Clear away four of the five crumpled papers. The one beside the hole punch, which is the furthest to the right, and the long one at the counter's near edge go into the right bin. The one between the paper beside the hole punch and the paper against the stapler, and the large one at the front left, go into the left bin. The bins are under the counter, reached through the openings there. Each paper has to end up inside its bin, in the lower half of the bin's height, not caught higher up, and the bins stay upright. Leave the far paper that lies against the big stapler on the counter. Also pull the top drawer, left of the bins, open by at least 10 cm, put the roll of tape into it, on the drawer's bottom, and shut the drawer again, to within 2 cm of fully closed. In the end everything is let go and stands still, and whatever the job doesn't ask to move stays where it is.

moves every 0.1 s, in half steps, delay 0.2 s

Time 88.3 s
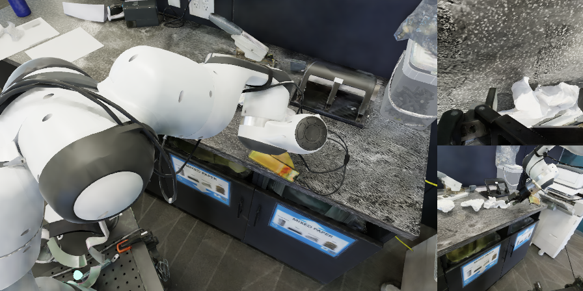C553 R539678394497579561413468537088e457563303

R522520530504506495460
R522510524505506497460
R520506520505506497460
R518506518505506497460
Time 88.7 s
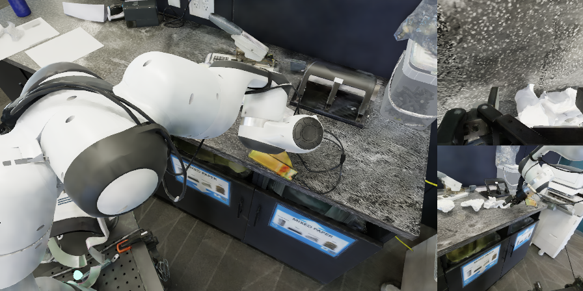C553 R540681397497579561413468537080e459566306

R517508517505506497460
R515508516505506497460
R512510513503504497460
R511508509503500497464
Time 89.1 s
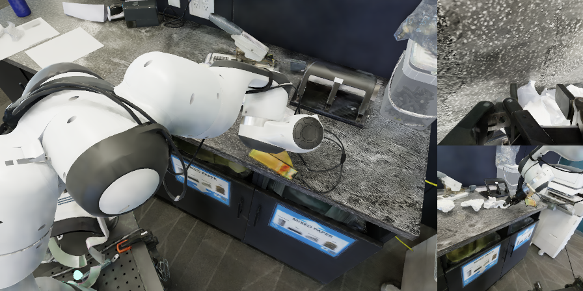C553 R541681398498578562413468538041e459567306

R507504504503498497473
R504504501501498498479
R501504498501500498480
R500502497498500499480
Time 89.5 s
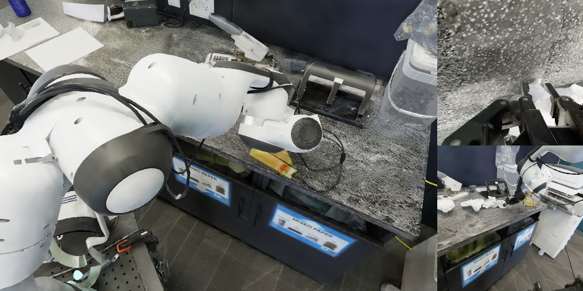C553 R542682400499578563414468539020e460568307

R498502496498500499480
R498502496
R498502496
R498502496
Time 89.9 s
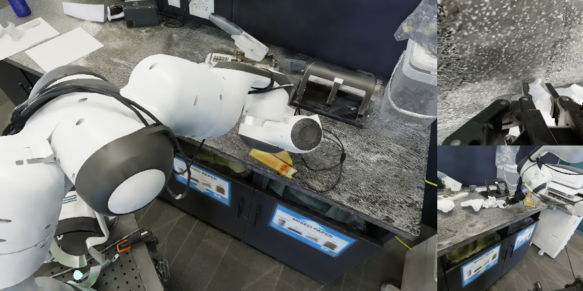C553 R543682400500577563413468539020e460568307

R498502496
R498484496
R498468496
R493440486
R487410478
R484416478
R480434477
R471460478498500509490
R470480480496500510490
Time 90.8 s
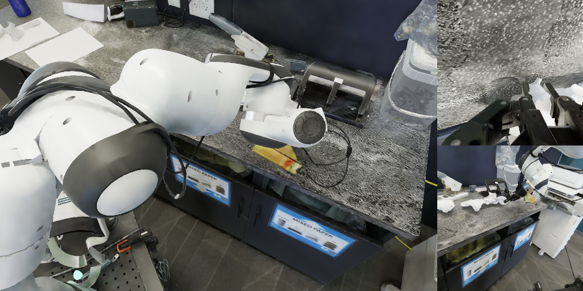C553 R545673400503577564412471538020e459565305

R473486482496500510490
R475484483498500509490
R481482486498500506490
R485482490
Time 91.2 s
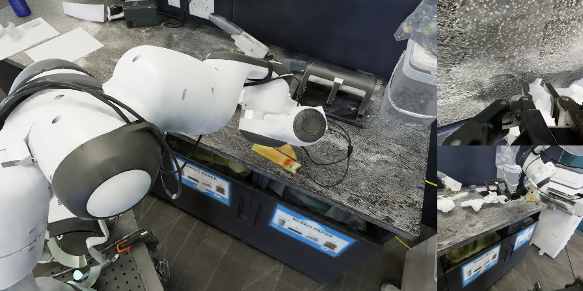C553 R543673399502577564413470539020e457563304

R490488494
R496496499
hold
R503506503
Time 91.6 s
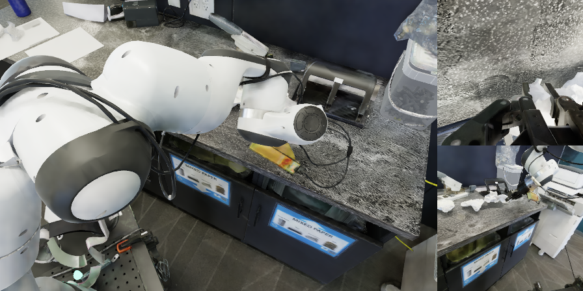C553 R541670397500578563413468539020e456561302

R505506504
R505504504
R505504504
R503504481
R501506459500500497490
R498506429501500496490
R493502410504498493490
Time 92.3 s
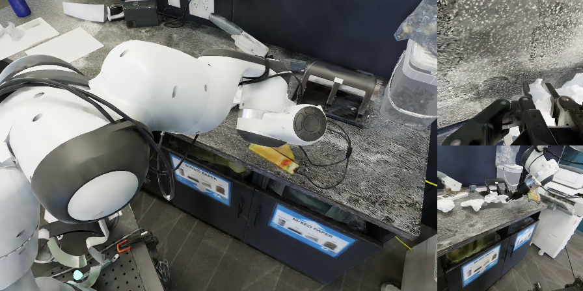C553 R541671395500578562414468540020e455560301

R490496401505498491490
R487492399508500491490
R480490401508500491490
R477492401508500491490
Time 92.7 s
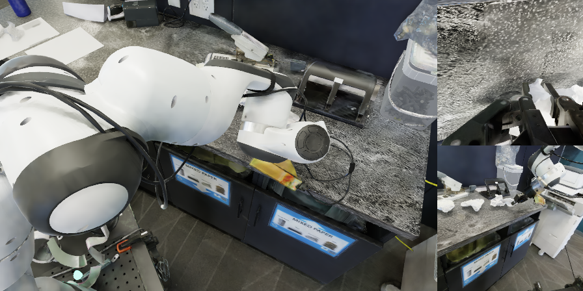C553 R541674382501579562413470540020e454558297

R478490428508498491490
R479490429506498490490
R479490426508498488490
R480492416508500488490
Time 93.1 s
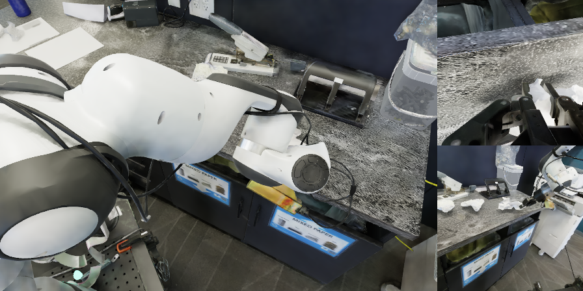C553 R540675369503578562413472540020e452554292

R484490430508500491490
R483490427508500488490
R483490425508500488490
R481490415509500487490
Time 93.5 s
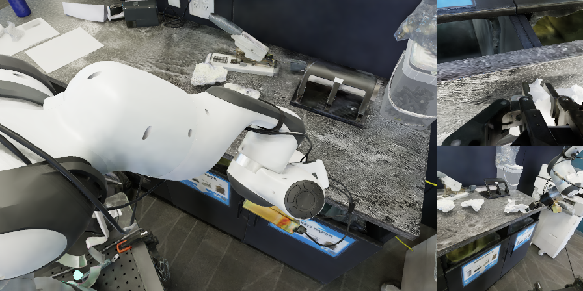C553 R538676358506577563412474540020e450551287

R485490432509500489490
R485492429509500489490
R486498427509502487490
R486504419509502487490
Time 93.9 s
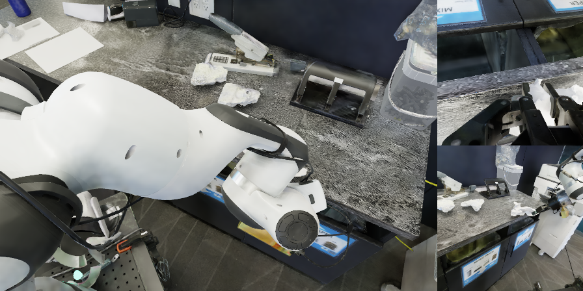C553 R536677345509576564412476540020e447549283

R488500437508500488490
R491510437508500488490
R494518439506500487490
R495530432506500487490
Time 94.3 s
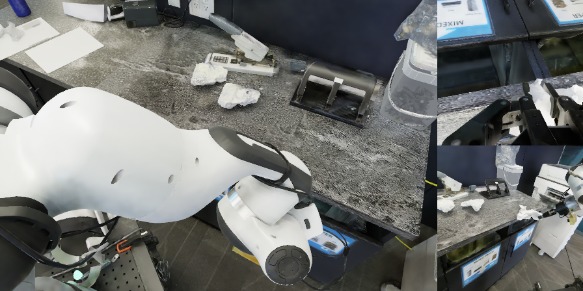C553 R534680334511575565411478541020e446548280

R498546432505500488490
R504560437504500490490
R510568445502500489490
R517582459501500490490
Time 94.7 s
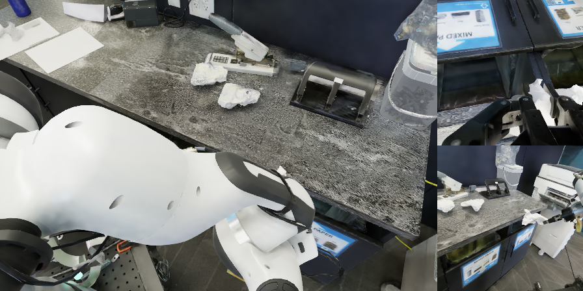C553 R532685325514574566411480541020e447548278

R525590468501500490490
R531592476501500490490
R549594492502502489490
R564594508503502487490
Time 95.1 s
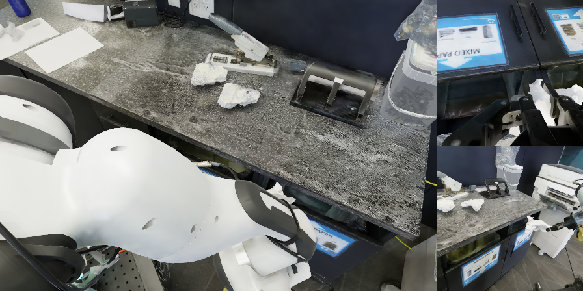C553 R530695318515575565411482541020e454552278

R568586516503502487490
R576576537505502485490
R582568555505502485490
R584558565507504485490
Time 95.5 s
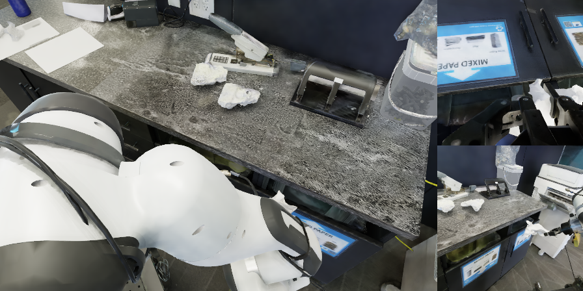C553 R534707317517574565411484542020e463559281

R586550572507504485490
R585546576507504485490
R585542579507504485490
R571534561505504485490
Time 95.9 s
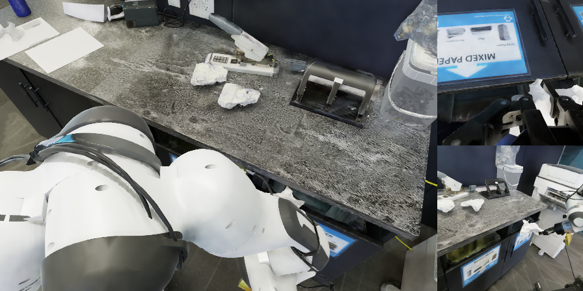C553 R543713326521571567410486542020e471567284

R571534561505504485490
R573532563505504485490
R573530563506506487490
R576532571506506487490
